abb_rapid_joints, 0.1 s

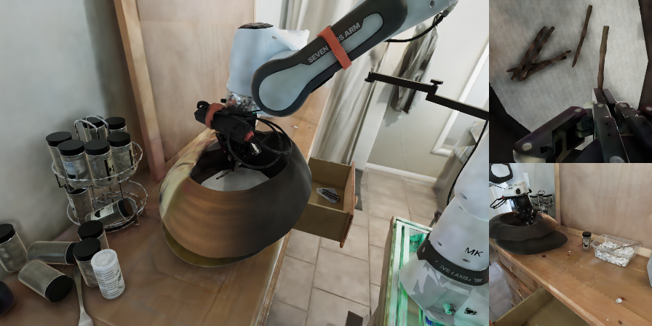R joints -26 1 32 -132 -4 139 107, 537 50 391, 10 -2 -99, 99 -12 11, 4. Camera 240 594 789, 37 -76 -53, -88 -48 6
MoveAbsJ [-26.1,1.2,32.1,-132.1,-4.1,138.5,106.7], vmax, fine, tool0;
g_MoveTo 4.0;

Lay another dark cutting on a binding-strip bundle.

MoveAbsJ [-26.1,-4.6,31.8,-132.4,0.9,133.0,101.9], vmax, fine, tool0;
g_MoveTo 0.4;
